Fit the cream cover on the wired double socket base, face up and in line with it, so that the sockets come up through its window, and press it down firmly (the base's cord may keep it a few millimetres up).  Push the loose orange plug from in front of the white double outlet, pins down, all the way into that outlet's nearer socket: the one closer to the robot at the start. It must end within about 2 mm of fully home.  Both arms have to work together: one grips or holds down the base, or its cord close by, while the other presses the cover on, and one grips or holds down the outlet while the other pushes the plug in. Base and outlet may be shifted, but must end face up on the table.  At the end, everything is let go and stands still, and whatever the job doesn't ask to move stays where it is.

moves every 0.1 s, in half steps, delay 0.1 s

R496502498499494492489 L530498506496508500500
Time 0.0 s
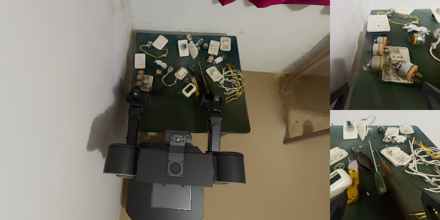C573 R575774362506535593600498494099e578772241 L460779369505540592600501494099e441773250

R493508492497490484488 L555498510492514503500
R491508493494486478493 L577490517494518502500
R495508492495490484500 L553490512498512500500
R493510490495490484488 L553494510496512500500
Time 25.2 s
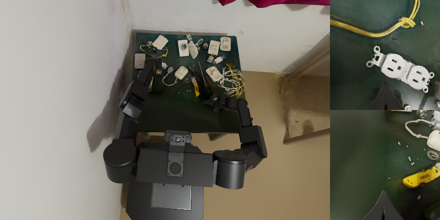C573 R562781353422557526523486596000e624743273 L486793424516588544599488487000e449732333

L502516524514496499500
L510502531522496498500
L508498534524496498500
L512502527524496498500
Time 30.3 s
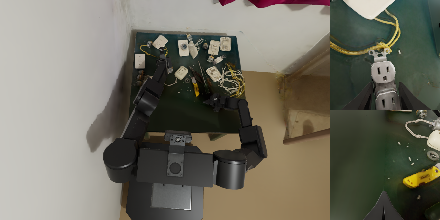C573 R562781353422557526523486596000e624743273 L501792432509576564598481509035e468726337

L498508496498500500492
L498506496500500500492
L498506496
L498506496
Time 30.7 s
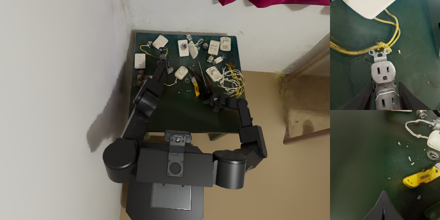C573 R562781353422557526523486596000e624743273 L501792432509576564598481509035e468726337

L496506496
L496506496
L498506496
L498504498
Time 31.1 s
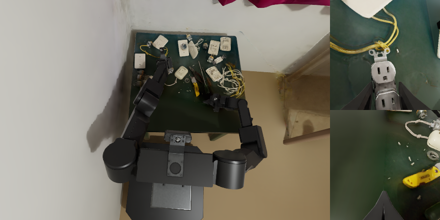C573 R562781353422557526523486596000e624743273 L502792432509576564598481509035e468727336

L500504498
L498504498
L496504498
L496504498
L500504498
L500504498
L498504498
L498504498498500502514
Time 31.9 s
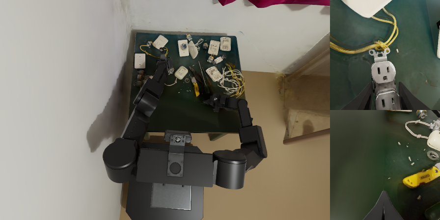C573 R562781353422557526523486596000e624743273 L502792432509576564598481509035e468727336

L498504498498500500509
L496504498498498500506
L498490506
L503484510
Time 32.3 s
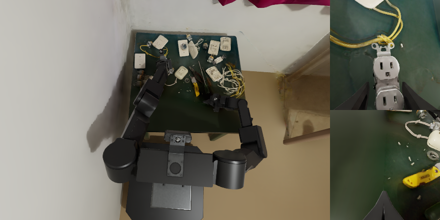C573 R562781353422557526523486596000e624743273 L501795430509578563598481509044e468728336

L501484510
L504494506504500502500
L508498503506500506500
L508500501
L512500499
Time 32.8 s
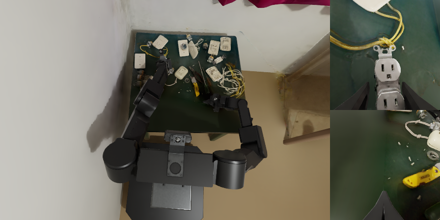C573 R562781353422557526523486596000e624743273 L501795431507576565598482510044e469727336

L508500497
L506500498
L508498501
L506494504500502498492
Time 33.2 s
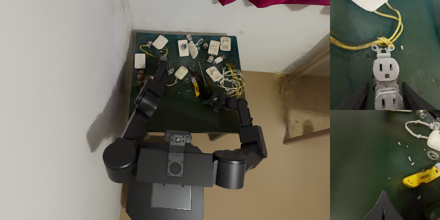C573 R562781353422557526523486596000e624743273 L501795431507576565598483510044e470726336

L504500498498500500492
L502498500502500500485
L504496502502500500485
L504494504502502498485
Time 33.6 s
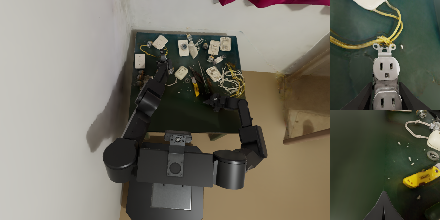C573 R562781353422557526523486596000e624743273 L501795431506576564598483510035e470726336

L500498502500500500492
L498498502500500500492
L500500500500500500492
hold
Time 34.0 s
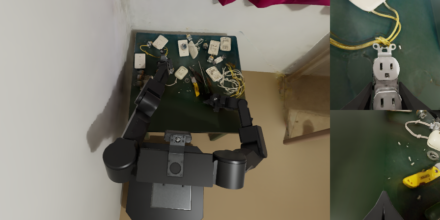C573 R562781353422557526523486596000e624743273 L502795431507576564598483510035e469727336

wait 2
L500454500
L500406500
L523396490512512497490
L532416470514520497490
L543450453510522497490
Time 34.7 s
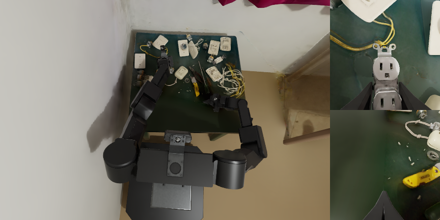C573 R562781353422557526523486596000e624743273 L503783428508578562598483508035e463734333

L544482439506524498490
L538488439506524500490
L534492436506524500490
L525496456504516500490
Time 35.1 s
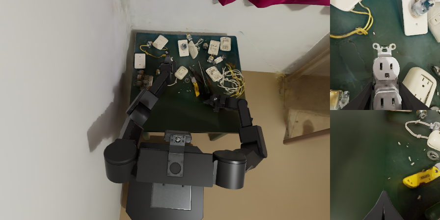C573 R562781353422557526523486596000e624743273 L511780416518577561598482493035e457742326

L525496454504516500490
L528496444502520500490
L533496432504524500490
L523504450502516500490
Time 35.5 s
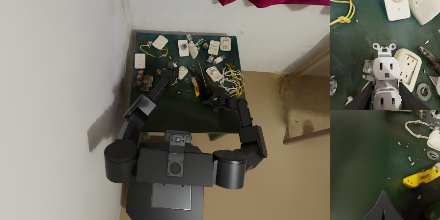C573 R562781353422557526523486596000e624743273 L516780406526576559597482481035e453747321

L525500452502516500490
L528498444502520500490
L535496431504524500490
L522504446502516500490
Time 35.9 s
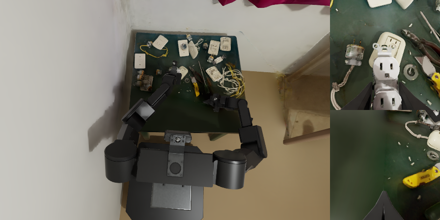C573 R562781353422557526523486596000e624743273 L522780396533576556593482469035e450751317

L522502448502516500490
L526498444502520502490
L533500430502524500490
L524504446502516500490
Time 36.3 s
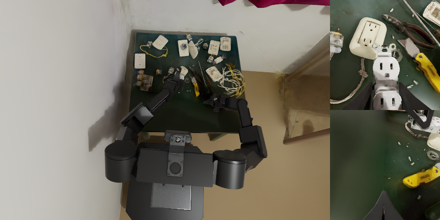C573 R562781353422557526523486596000e624743273 L527781385539576551589482458035e448754314

L520504448502516500490
L526500442502520500490
L533504428500522500490
L524504446500516500490
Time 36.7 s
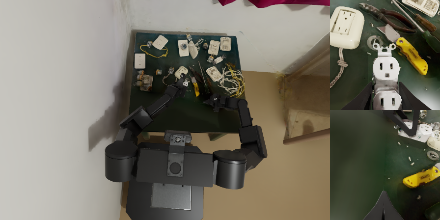C573 R562781353422557526523486596000e624743273 L532782375545576547583482448035e447756311

L522502448502516500490
L526500442502520500490
L533506426500524500490
L522506444500516500490
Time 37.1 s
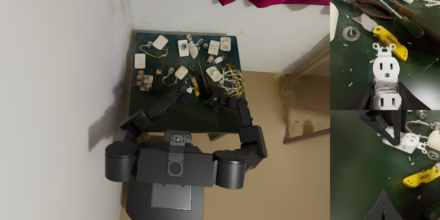C573 R562781353422557526523486596000e624743273 L538783365551576541576483438035e447758308

L513516463502510500490
L510528471502508500490
L508538467498508502490
L504538472498508502490
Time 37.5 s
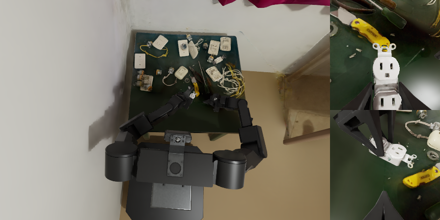C573 R562781353422557526523486596000e624743273 L542785357555575537571482432035e447759306

L499528486
L493530492
L492532495
L492534495
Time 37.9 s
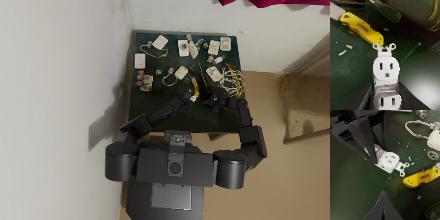C573 R562781353422557526523486596000e624743273 L543788355556574536569483430035e447760305

L492532495
L492530497
L494530494
L494528494
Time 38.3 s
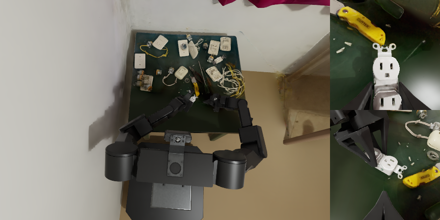C573 R562781353422557526523486596000e624743273 L543791356556574537569483430035e447760304

L493522492
L496514494
L496512494
L496512494
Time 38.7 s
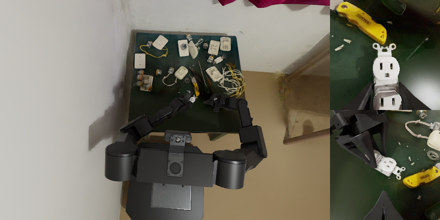C573 R562781353422557526522486596000e624743273 L543793355555575536569483430035e447761304

L496512494
L496510496
L496506498
L496502500
hold
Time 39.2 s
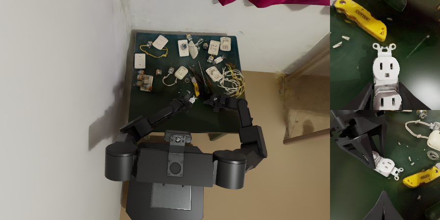C573 R562781353422557526522486596000e624743273 L542794355555576536569483430035e447761303

hold
hold
hold
L500500500500500500527
L500500500500500500527
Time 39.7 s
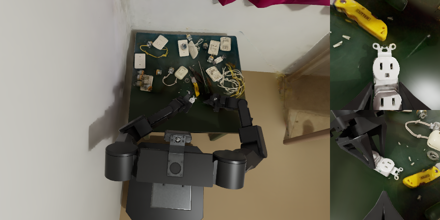C573 R562781353422557526522486596000e624743273 L542794355555576536569483430038e446761303

L500500500500500500520
hold
hold
hold
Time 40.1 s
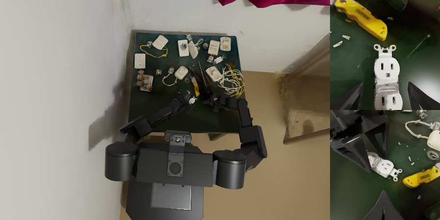C573 R562781353422557526522486596000e624743273 L542794355555576536569483430060e446761304

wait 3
L498456502
L496410504500502502500
L486394527507510510500
L474404554511518519500
L453442569512518527500
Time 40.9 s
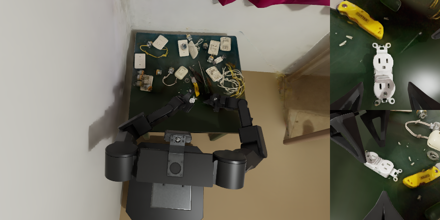C573 R562781353422557526522486596000e624743273 L539785355550581531567487427060e445757308

L446474562508516530500
L450492554504518532500
L446496560504516532500
L443490568506514532500
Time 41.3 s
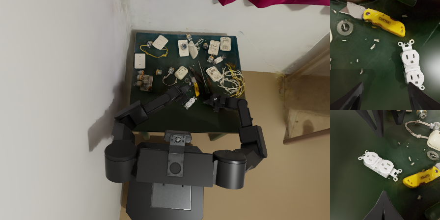C573 R562781353422557526522486596000e624743273 L530780364536589528557503418060e441746320

L442492566504516532500
L444494562504516534500
L442492564504514534500
L442492564504514534500e495422550
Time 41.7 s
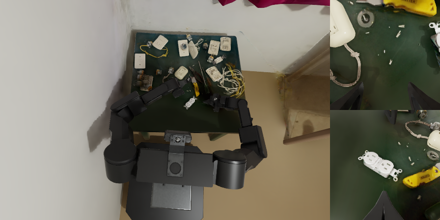C573 R562781353422557526522486596000e624743273 L520780374519594527543517411060e438735329

L442490564504514532500e497418548
L437488569508516535496
L440490564506514534500
L442492560504514534500
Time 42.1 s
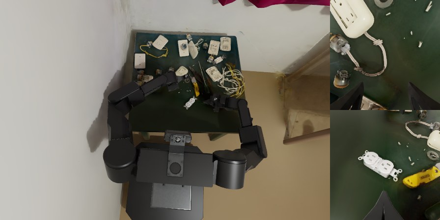C573 R562781353422557526522486596000e624743273 L509779384501596528525527407058e438722336

L444488562504514534500
L446484566506516532500e524430532
L450484564506516532500e530432530
L454484559506516532500
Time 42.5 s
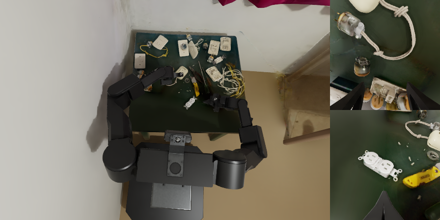C573 R562781353422557526522486596000e624743273 L497779394483594531507532406057e441713341

L466490553506512526500
L473494540504508522500
L484500533503504514500
L496504528504502506500
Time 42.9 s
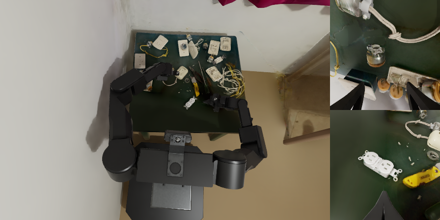C573 R562781353422557526522486596000e624743273 L489780402470589534493534406057e446706344

L500506522502502504500
L501506518
L503502518502502504500
L503502516
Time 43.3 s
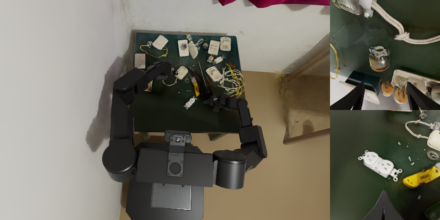C573 R562781353422557526522486596000e624743273 L488783405469588535491534406057e450706344

L503502516502502504500
L503502516
L505498512
L507494510
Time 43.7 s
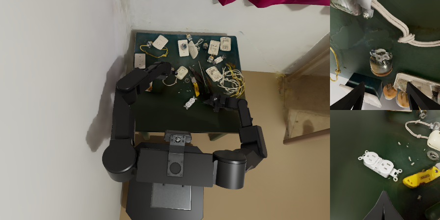C573 R562781353422557526522486596000e624743273 L487785407467588535489534406057e452706345

L505492508
L506492506
L508490505
L508490505
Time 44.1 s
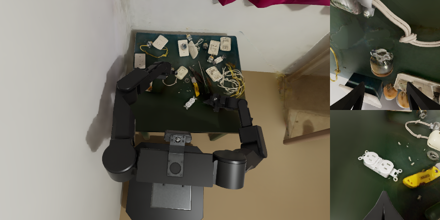C573 R562781353422557526522486596000e624743273 L487785407467588535490534406057e453706345

L508492505
L506492506
L500494504
hold
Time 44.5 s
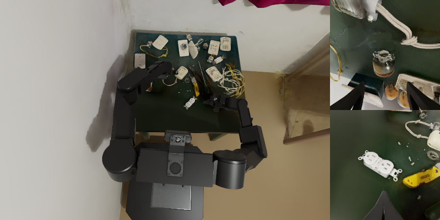C573 R562781353422557526522486596000e624743273 L488785407467587536489534407057e454706345

hold
hold
L495516508502498500500
L493530517502496500500
L493530509498494502500
